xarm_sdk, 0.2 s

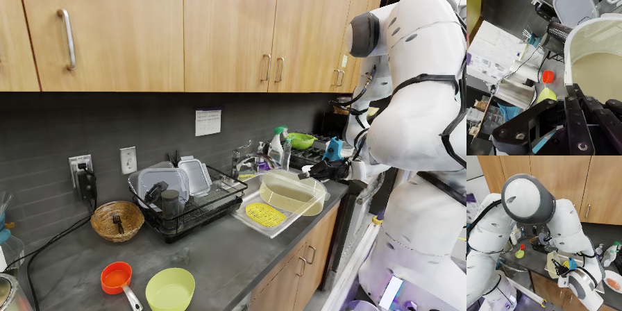R 327 -232 226, 62 76 -17, 28 -42 -86, 4. Camera 41 518 547, 60 -73 -32, -76 -65 6
arm.set_servo_cartesian([326.6, -231.7, 226.2, -101.3, -28.2, -33.9])
arm.set_gripper_position(34)

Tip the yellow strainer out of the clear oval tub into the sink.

arm.set_servo_cartesian([316.3, -184.8, 229.5, -105.2, -37.7, -28.7])
arm.set_gripper_position(0)
